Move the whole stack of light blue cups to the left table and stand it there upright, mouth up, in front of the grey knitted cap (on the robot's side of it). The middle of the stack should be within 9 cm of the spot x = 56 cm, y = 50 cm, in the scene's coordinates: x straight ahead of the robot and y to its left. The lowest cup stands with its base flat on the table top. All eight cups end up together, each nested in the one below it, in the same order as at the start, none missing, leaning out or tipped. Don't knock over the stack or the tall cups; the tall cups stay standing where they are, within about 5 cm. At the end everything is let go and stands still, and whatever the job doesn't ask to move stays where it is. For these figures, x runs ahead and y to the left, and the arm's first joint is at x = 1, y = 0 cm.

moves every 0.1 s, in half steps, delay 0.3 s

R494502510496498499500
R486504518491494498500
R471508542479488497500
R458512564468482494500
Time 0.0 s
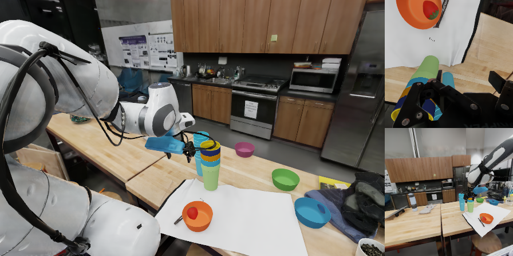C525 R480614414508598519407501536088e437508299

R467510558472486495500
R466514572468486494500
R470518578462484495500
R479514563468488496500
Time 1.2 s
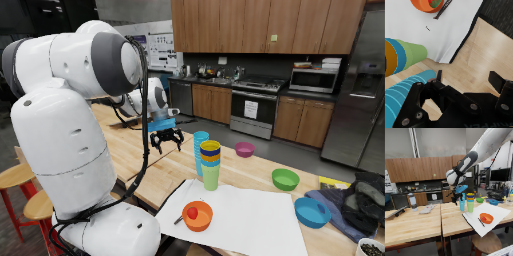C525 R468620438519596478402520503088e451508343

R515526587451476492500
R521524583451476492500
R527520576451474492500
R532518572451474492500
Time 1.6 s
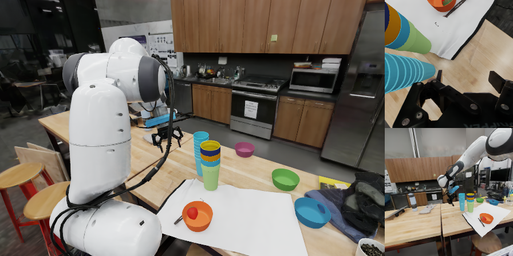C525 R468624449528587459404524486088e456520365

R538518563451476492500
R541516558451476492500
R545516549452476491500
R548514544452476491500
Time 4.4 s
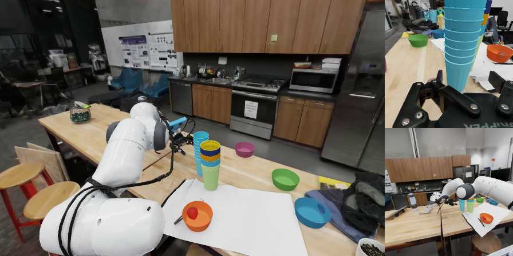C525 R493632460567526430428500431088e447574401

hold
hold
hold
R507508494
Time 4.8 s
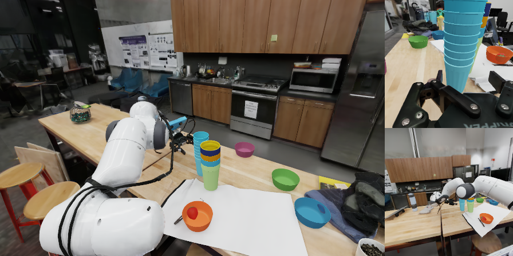C525 R493631460567525430428500431088e447572400

R516512490
R535522475
R549528465
R544526470
R542524469506500500500
R534522469508500500500
R521518478508498500500
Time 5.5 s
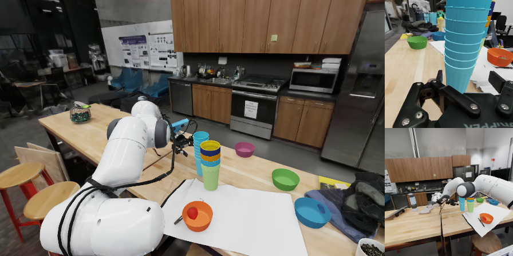C525 R497634457567523429427498431088e449571400

R518518479510498500500
R516518480511500501500
R516518482511500501500
R514518482511500501500
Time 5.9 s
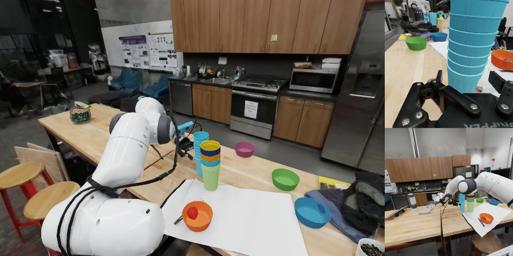C525 R503635452567522429428497431088e453565399

R509516487511500501500
R508516490511502501500
R508518490511502501500
R506518492511502501500
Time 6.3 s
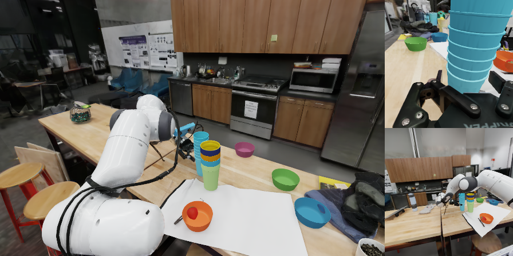C525 R506636449567522429428497431088e454562398

R506518492511502501500
R507518494511502501500
R503516497511500501500
R502516500513500501500
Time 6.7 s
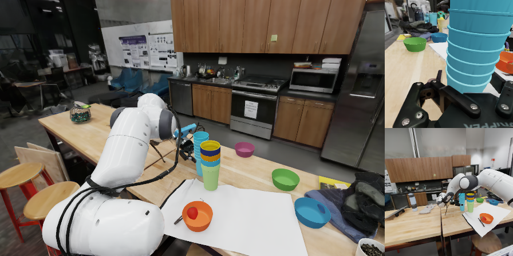C525 R507637448567522429428497431088e455560397

R499514502513500501500
R499514504513502501500
R499512504511502501500
R499514504511502501500
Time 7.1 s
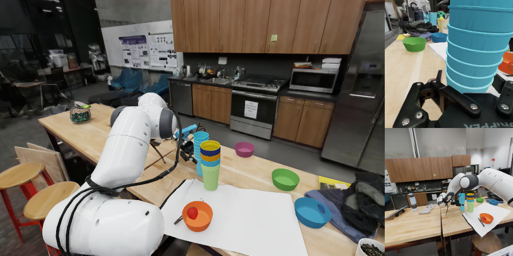C525 R508637447567522429428497431088e456559397

R497512503509502502500
R496510501507502502500
R496506499
R496502499
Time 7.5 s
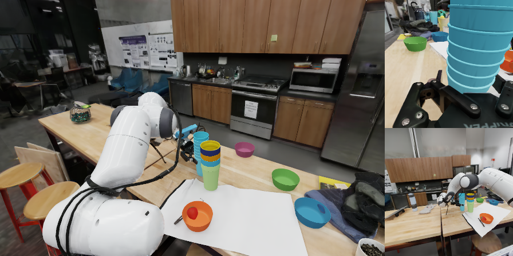C525 R509638447567524430428499430088e456558396

R496502499
hold
hold
hold
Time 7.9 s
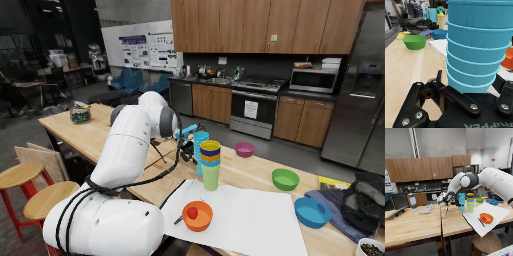C525 R508639447567526430428500431088e456558396

hold
R500500502500500500460
R502500501500500500460
R500500502500500500460
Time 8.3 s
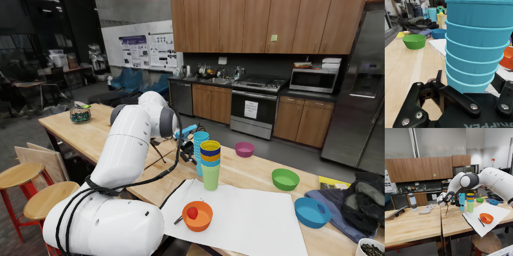C525 R508639447567526430428500431088e456558396

R500500502500500500460
R500500502500500500460
R500500502500500500460
R500500502500500500460
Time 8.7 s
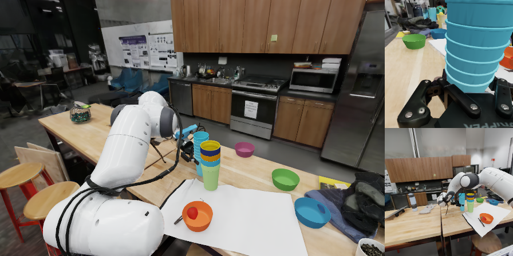C525 R508639447567526430428500431072e456558396

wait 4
R500488502
R500478502
R499446502
R497416505
R493396506
R489388505
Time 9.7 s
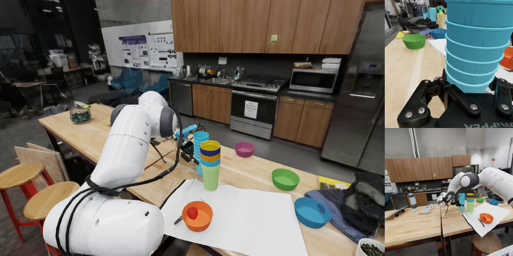C525 R508638447567526430428500431072e456556396

R488406503494500500490
R488426501492500500490
R491454498492498500490
R493472496489498499490
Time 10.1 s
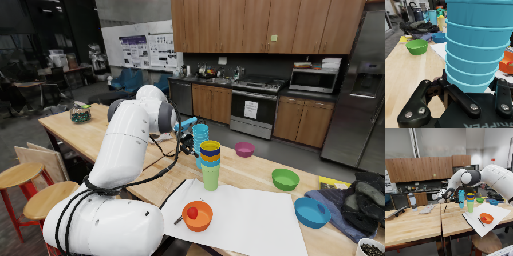C525 R507626449566529431427502431072e456552394

R495480495489500499490
R497480495489500499490
R497482495489500499490
R497482497491500498490
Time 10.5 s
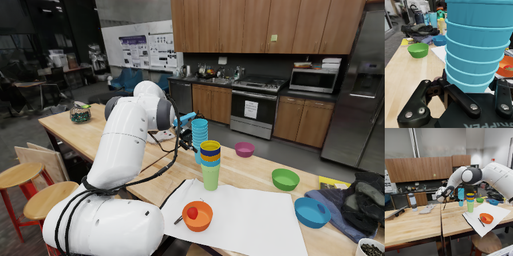C525 R507622450566529431427503431072e455550393

R498484499494498500490
R500488502
R503490503
R505492503
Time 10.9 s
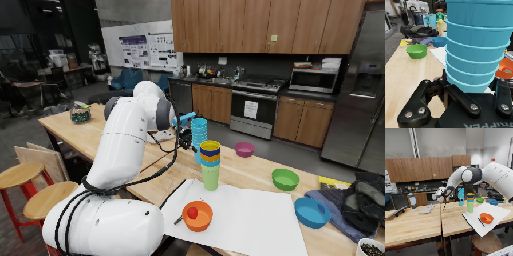C525 R506621449566527430427500431072e455550393

R505494503
R504498501
hold
hold
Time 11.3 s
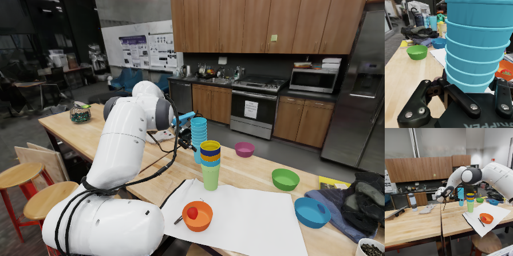C525 R506620449567526430428500431072e454550393

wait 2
R489500507
R480500511
R455500528500494500490
R436502541500490500490
R437504538498492500490
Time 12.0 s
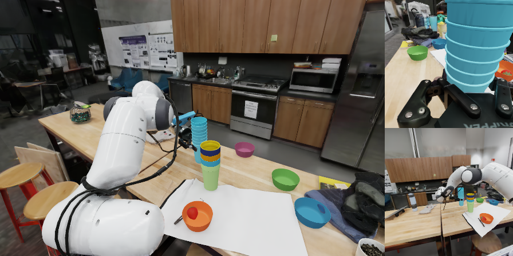C525 R506620449567526431428500431072e453550393

R431506544498486499490
R430510548498482499490
R427510553498476499490
R421510555498470500490
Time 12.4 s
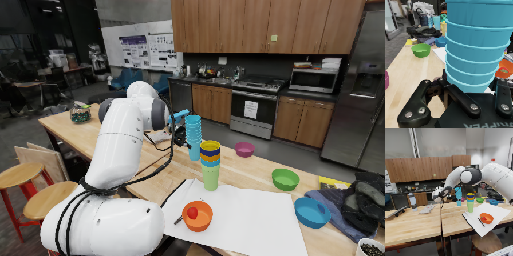C525 R498618454570527434432500427072e449551393

R419510557500466500490
R429512553500468502490
R431514552501464504490
R433516554501460504490
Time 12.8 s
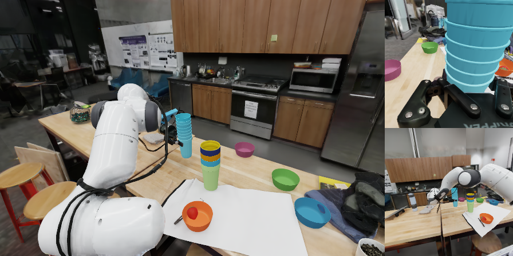C525 R486618461579525444442500419072e443552394

R448516542501466504490
R444512541499462502490
R438508542499458502490
R452506532499464504490
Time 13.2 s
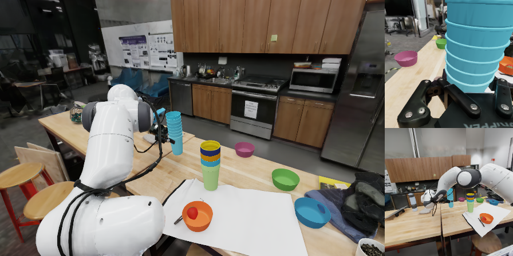C525 R473618470589525461459501409072e436552393

R444504532499462504490
R441504535499456504490
R457504527501464504490
R447506528501462504490
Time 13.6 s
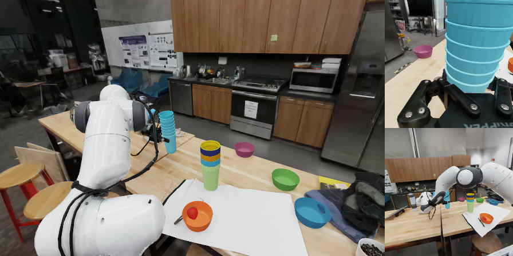C525 R464619477594524476476500403072e432550391

R440506533499456504490
R430508542499450504490
R420508543499446502490
R442508525499460502490
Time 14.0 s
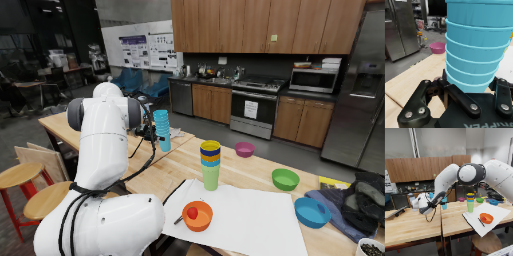C525 R456619483597524495495500400072e429547389

R442510525499460504490
R440512531499458504490
R453512526499466504490
R443514527497464505490
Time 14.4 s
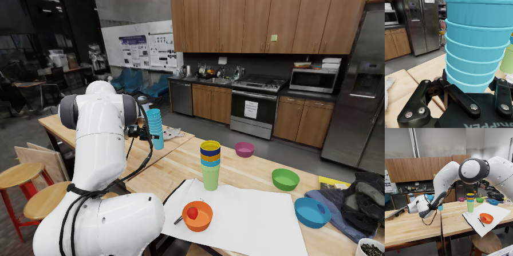C525 R445619490596524516517500401072e427544386

R433518531497462505490
R433518531497464505490
R430526532499472504490
R428534534499478504490
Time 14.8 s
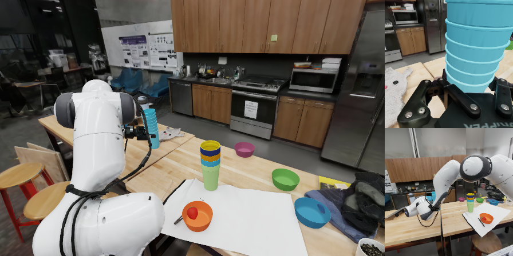C525 R437620496591524533534500406072e426542385

R425542539500484506490
R435560539500490506490
R447570536500494506490
R461574532
